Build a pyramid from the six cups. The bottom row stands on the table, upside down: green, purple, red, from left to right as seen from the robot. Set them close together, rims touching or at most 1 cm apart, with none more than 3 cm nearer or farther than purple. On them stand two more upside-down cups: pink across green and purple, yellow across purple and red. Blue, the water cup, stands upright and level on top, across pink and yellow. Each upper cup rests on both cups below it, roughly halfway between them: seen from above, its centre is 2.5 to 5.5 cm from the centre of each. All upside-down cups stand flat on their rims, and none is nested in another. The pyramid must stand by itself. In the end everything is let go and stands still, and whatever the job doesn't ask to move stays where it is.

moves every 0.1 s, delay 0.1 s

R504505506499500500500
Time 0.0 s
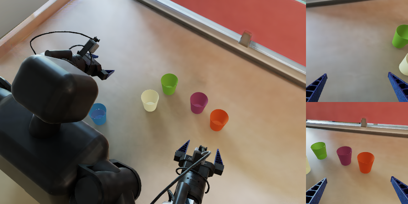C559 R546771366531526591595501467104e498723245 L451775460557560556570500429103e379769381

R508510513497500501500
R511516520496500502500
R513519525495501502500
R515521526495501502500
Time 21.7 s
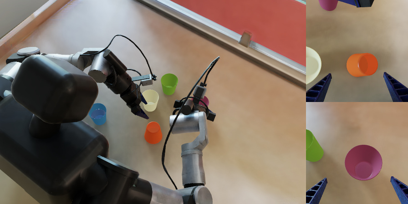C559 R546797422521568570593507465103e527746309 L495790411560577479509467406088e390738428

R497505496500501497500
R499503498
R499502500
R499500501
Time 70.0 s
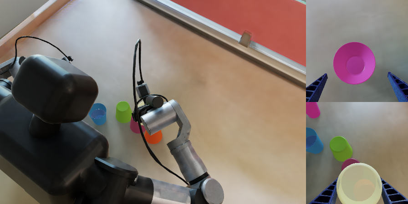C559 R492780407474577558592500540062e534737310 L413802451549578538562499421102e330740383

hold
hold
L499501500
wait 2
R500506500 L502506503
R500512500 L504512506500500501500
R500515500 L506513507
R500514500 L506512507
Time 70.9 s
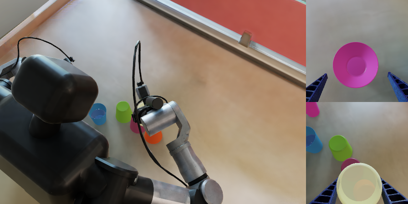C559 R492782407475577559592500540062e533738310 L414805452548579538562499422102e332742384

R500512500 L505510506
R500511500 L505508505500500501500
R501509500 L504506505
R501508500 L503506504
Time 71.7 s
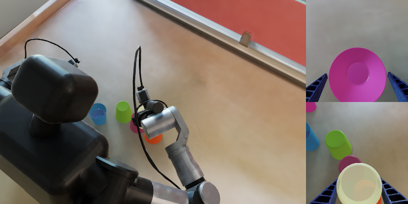C559 R492789407475577558592500540062e531740308 L416811455548580537562500422102e336746387

R501506500 L503503503
R501505500 L502503502
R501503500 L502502502
L501501502
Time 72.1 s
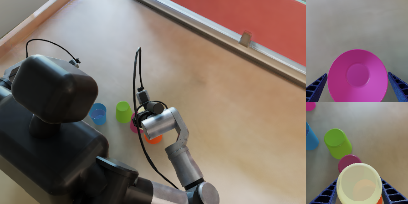C559 R492791407475577558592500540062e531741308 L417812456548580537562500422102e337747388

hold
hold
hold
hold
R500500500500500500529 L501500500501501500467
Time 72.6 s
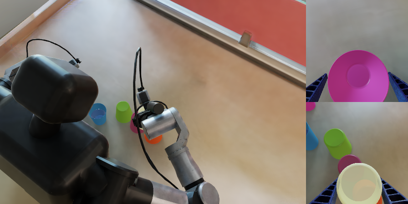C559 R492791407474577558592500540062e531741308 L417812456548580537562500422102e337747388

R500500500500500500529 L501500500500501500467
R500500500500500500518 L500500499500500500479
L500500500500500500494
R501492497 L500491499500500500494
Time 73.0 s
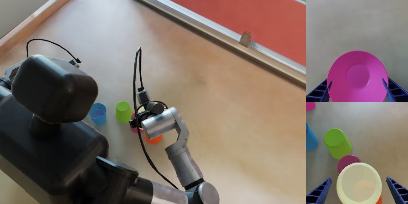C559 R492791407474577558592500540090e531741308 L418812456548579538562500421076e337746388

R502484495 L500482500500500500494
R503478494501501502500 L506471498496500495504
R503477494501502504500 L511466494492500490500
R503479494501504510500 L516467493491499488500
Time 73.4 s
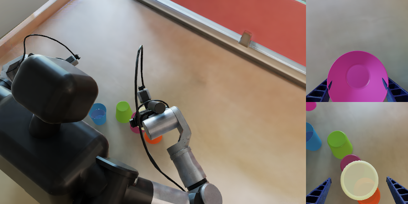C559 R492786406474577559592501539090e533738307 L419806455550579535562495421076e335744389

R502480496501505514500 L520472491490499487500
R504488498501504510500 L514482494493500491500
R504487500501504510500 L514483495493499491500
R501484500501505515500 L521479491490499488500
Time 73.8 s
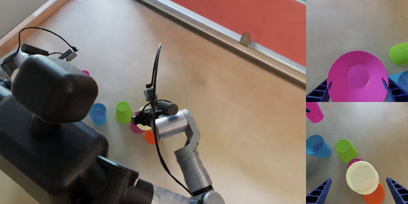C559 R492778404465571561592517534090e534736301 L426794451564573524559473424076e334742392

R504488501501504510500 L516484494493499491500
R504489501501504510500 L516485494493499491500
R500483502501505515500 L523480489490499487500
R503488502501504511500 L517484494493500491500
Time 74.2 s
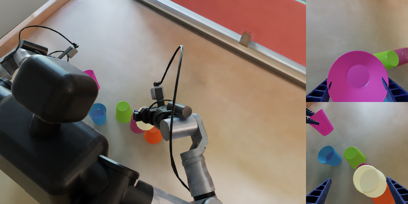C559 R492774404457564564590530531090e534736298 L433788448573566517556457429076e335743392

R503488504501504511500 L516485494493499491500
R500484505501505515500 L522480490490499487500e511513497
R501488504501504510500 L517485493493499490500e510512497
R501488504501504511500 L517484494493500491500
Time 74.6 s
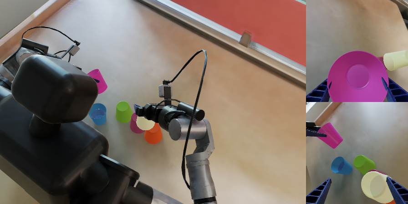C559 R493767405450553568584548525090e532737295 L442780443584554509547438437076e339747392

R499483506501505515500 L522479489490500488500
R502488505501504511500 L517485492493499491500
R501488505501504511500 L517486492493499491500
R500485506501505515500 L523480489490499487500
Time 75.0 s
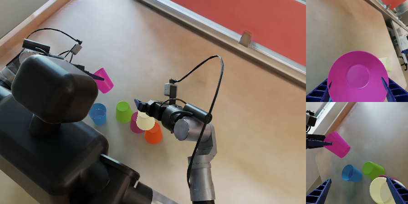C559 R492762407445543572576561521090e531740294 L449774440590543504538426445076e343751391

R500488504501504511500 L517484492492500490500
R500489505501504511500 L517485493492500491500
R498484507501505516500 L522480490490499488500
R500489505501504512500 L517485492493499490500
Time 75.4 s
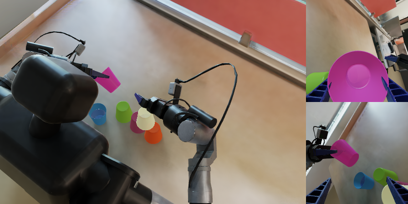C559 R492757410443532575565574518090e528743294 L457767436596529500526414455076e347755390

R499490506501504511500 L517485492493499490500
R496486509501505515500 L523479490490499487500
R497490507501504511500 L518484491492500491500
R496492508501504511500 L517485492492500491500
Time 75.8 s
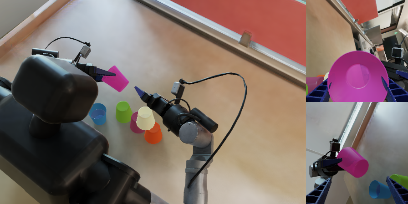C559 R490753412443520579552584516090e524747294 L465760432599513499512407467076e353760386

R493490511501505515500 L522480490490499487500e524515487
R493494507501503511500 L517485491492500491500e520512489
R494497506500503510500 L514487493494500492500
R494496507501503512500 L515485493494499492500
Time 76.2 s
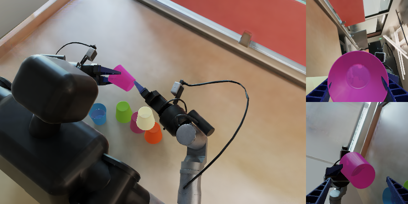C559 R488750416445510583538591514090e520751295 L472753428600500498499403478076e360764383

R493497506501503512500 L516486492493499492500
R497499504500502507500 L510491495496500495500
R495499504500503510500 L506494498498500497500e499499504
R494498507501505516500 L505495499e496498505
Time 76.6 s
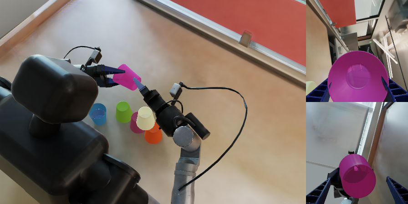C559 R486749418448502585526596514090e515755296 L477749426600491499491402485076e364766380

R493500506501504515500 L503498498
R495500505501503509500 L501498499
R495499505500501504500
R495499504
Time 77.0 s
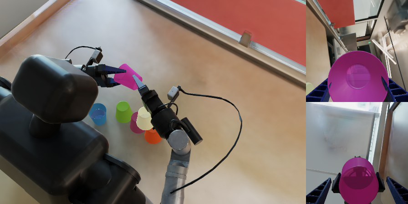C559 R484748421452492588511598514090e508760296 L478748426599490500490402485076e363765381

R497499502
R497499502 Le494497505
R496499504 Le494497505
R497499503
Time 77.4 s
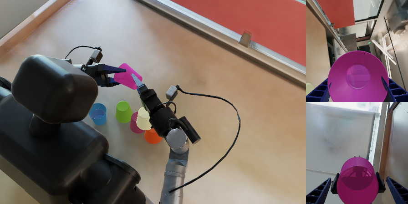C559 R483749422452493588510598514090e508760297 L478748426599490500490402485076e363765382

R498499502
R498499503
R498499502
hold
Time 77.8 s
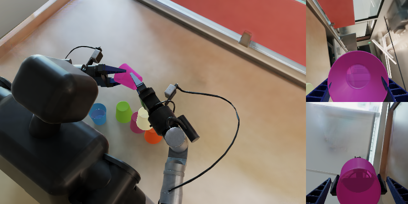C559 R482748423452492588510598514090e508760298 L478748426599490500490402485076e362765382

hold
hold
hold
R499500500500500500468
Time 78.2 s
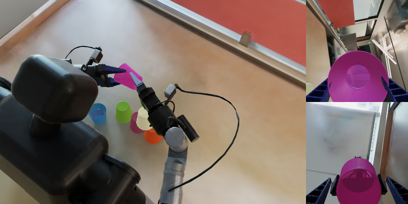C559 R482748423452492588510598514090e508760298 L478748426599490500490402485076e362765382

R498500499500500500468
R498500499500500500480
R498500499500500500495
R498500499500500500495
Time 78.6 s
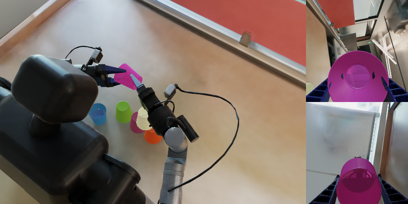C559 R482748423453492588510598514063e508760298 L478748426599490500490402485076e362765382

hold
R499500500500499500506
hold
hold
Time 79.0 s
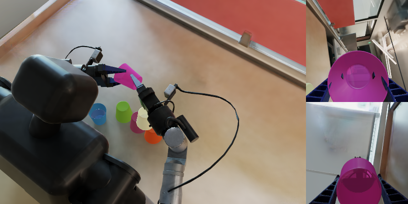C559 R482748423453492588510598514062e508760298 L478748426599490500490402485076e362765382

hold
hold
hold
L498500501499500499528
L496500502499500499528
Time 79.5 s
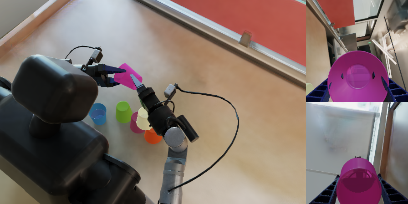C559 R481748423452492587510598514062e508760298 L478748426599489500489402485080e362765382

L485502509500500501519
L474504515
R501500500 L468505519505499504500
R501501500 L468505519509499507500
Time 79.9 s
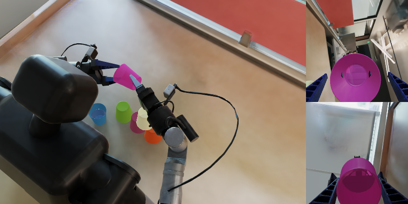C559 R481748423452492587510598514062e508760298 L471747429599490499490402484102e359763383

R499507500499498494500 L467507517513499508500
R497512499497495488500 L467509514514500509500
R496514499496493484500 L468516508513500510500
R496514499496492483500 L469521504514499510500
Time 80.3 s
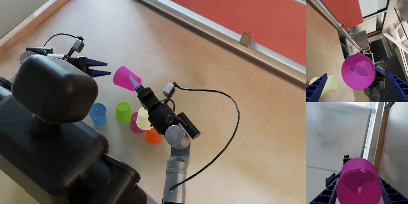C559 R480751423448500585521597513062e512758299 L458750435600501498501406467102e351759385

R496514499496492482500 L473526497514500510500
R496514499496492481500 L477528493514500509500
R496513498496492481500 L481531489513500509500e492499477
R495512498497492482500 L483532486513499510500
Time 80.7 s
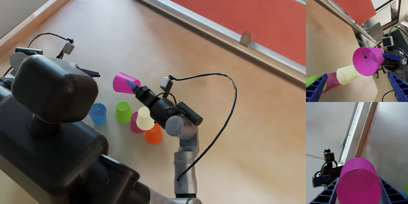C559 R479757422441519579544589511062e522751304 L448760434599515500513416448102e345756380

R495513499497492482500 L486531485514499509500
R496514499496492482500 L487530484514500509500
R496513498496492482500 L487531484513500509500
R496513498496492482500 L487531484513500509500
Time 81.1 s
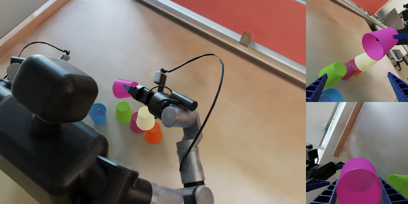C559 R478762422440536572562578512062e528745309 L443772429597526504522429433102e342755371

R496513498496491482500 L487531483513499509500
R497512499496491482500 L487530483513499509500
R498513499496492481500 L487529484513500509500
R498514499496493481500 L488527485513500510500
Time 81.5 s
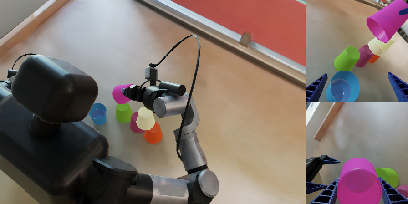C559 R476768421445558561580558517062e532738319 L437785422592538512531450419102e341753358

R496513498496492482500 L490523487513499509500
R495512498497491482500 L492519489513500509500
R497511499497492482500 L493516491513500509500
R497510499496492482500 L494513492513500509500
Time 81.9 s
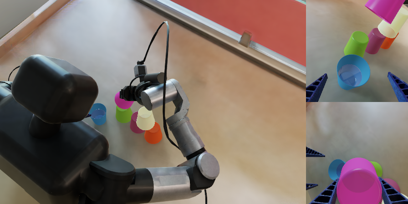C559 R475774421456574552590536524062e532732329 L433794417586547521536472411102e342749347

R498508499496492482500 L495511493513499509500e492485486
R499507500496492482500 L496509494513499509500e489484490
R500507500496492482500 L497508492509501506500
R500506500497493482500 L498506494506501504500
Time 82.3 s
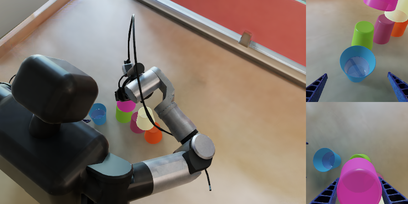C559 R475777420469585544593517532062e530727339 L431798416580552530539493408102e340745341

R500506499498495488500 L497507496503500502500
R499506499498497493500 L498506496e485490510
R502504500499499496500 L497505498e481489515
R500502501 L497506496
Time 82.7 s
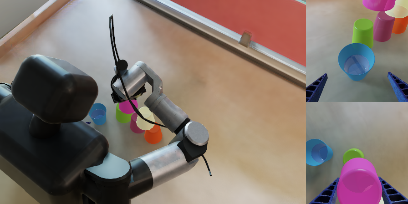C559 R474779420482590539592502539062e526724347 L431800414579552533539499408102e338742341

R501502500 L497506497
L497505497
L497504498e490493510
L498504498e488493512
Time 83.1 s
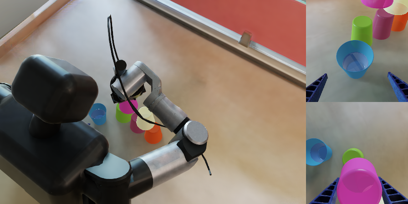C559 R474780420483591538592500540062e526724348 L431801413579552533539499408102e336741343

L498504498
L499502499
hold
hold
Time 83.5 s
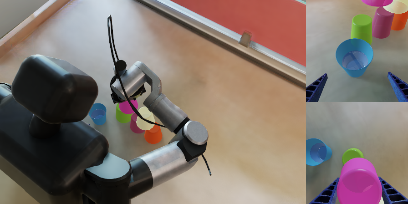C559 R474780420483591539592500540062e526724347 L430802413579553532539499408102e333740346

R501506500 L505506503
R501512500 L511510506
R502515499 L516512508
R502514500 L516513508500500501500
R501511500 L514511507
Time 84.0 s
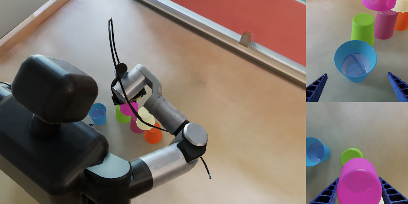C559 R475784420483591539592500539062e526726346 L434806416578553533539499408102e337745347

R501510499 L512509506e509512507
R501508500 L509508505e507509507
R501507500 L508507504
R501506500 L507506503
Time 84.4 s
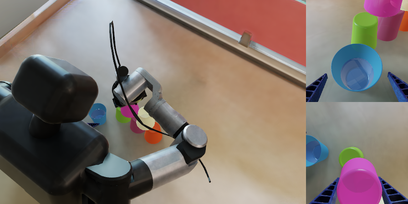C559 R475788420483591539592500539062e525727346 L439809418578553533539500408102e341750349

R500507500 L506505503
R501507500 L505504502
R501507500 L504504502
R501504500 L502503501
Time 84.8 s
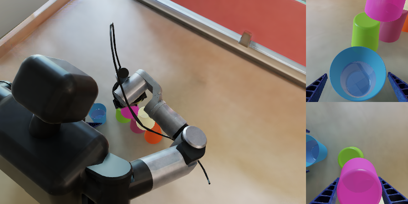C559 R475790420483591539592500539062e525728345 L441811419578553533539500408102e343752350

L503503501
L504503501
L503503501
L501502501
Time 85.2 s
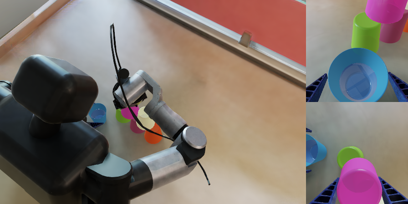C559 R475791420483591539592500539062e525729345 L442812420578553533539500408102e345754351

L502502500
L502501500
Le498499503
Le497499503
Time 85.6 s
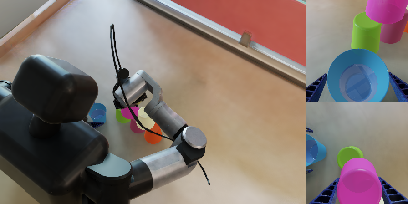C559 R475791420483591539592500540062e525729345 L443812420578553533539499408102e345754351

hold
hold
hold
R500500500500500500529 L499501500500499501464
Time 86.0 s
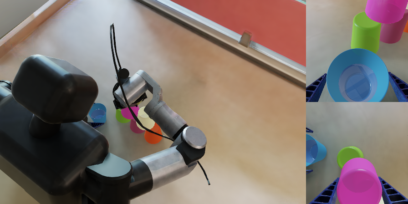C559 R475791420483591539592500540062e525729345 L443812420578553533539499408102e345754352

R500500500500500500529 L499500500500499501464
R500500500500500500518 L500499500500500500476
L499500500500500500494
R501491498 L500492502500500500494
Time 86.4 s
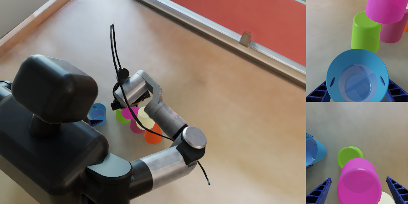C559 R475791420483591539592500540090e525729345 L443812420578554533539500408073e345754352

R502482496 L501483504500500500494
R503471495 L504481512501501500504
R503465494501500501500 L505485518500502500500
R503462494 L506486522501503500500e497505528
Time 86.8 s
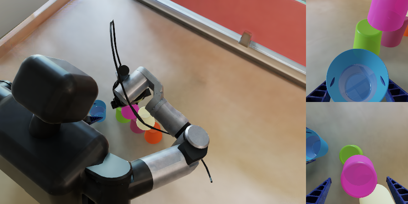C559 R476783418483591538592501540090e527725345 L444808423578554532538499408073e345755354

R502477496 L504491514
R506479495502501500500 L504492512501502500500
R512473491502501501500 L505491514499503500500
R515466491504500501500 L506487520500503499500
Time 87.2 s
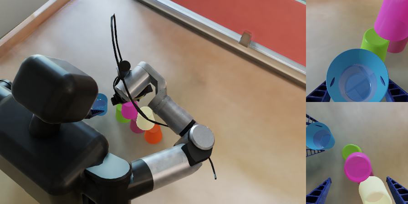C559 R478772416482590540592501539090e530721343 L445804429579554529535499406073e344756362

R510477494 L504491514
R512484494502500500500 L508483511501503500500
R516484492502500501500 L514474509500504501500
R520483492503501501500 L517465512501504500500
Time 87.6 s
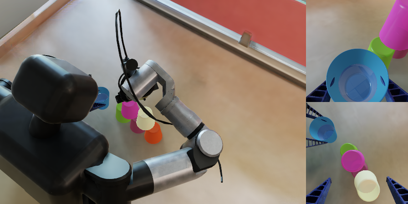C559 R484763413481588543592500539090e535716338 L448799434580555525531498405073e345757371

R519486493503501502500 L517465506502504499500
R518489493503500502500 L516465501502504499500
R519491493 L516465497501504500500
R512494495502500501500 L512474499
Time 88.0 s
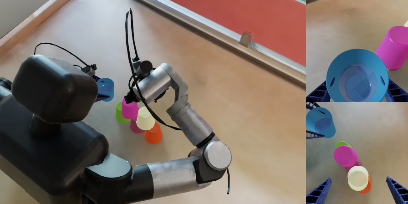C559 R492758410480586547592500539090e539714330 L454785435581554521526499403073e348758380

R513494496 L513474497501503499500
R517494493502500501500 L516472494500503500500
R521493493503501501500 L519466493501504499500
R514496495 L514476494502503499500
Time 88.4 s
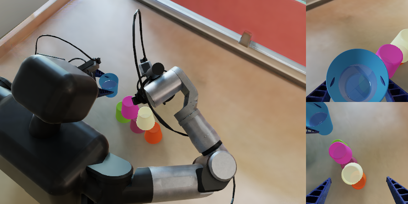C559 R498755408479584549592500539090e541713323 L460775433582554518522498402073e352758389

R517494494503501501500 L516480491501503500500
R525491492504501502500 L521480486500505500500
R520493493 L518483489501504499500
R518494494502501501500 L518489487501504500500
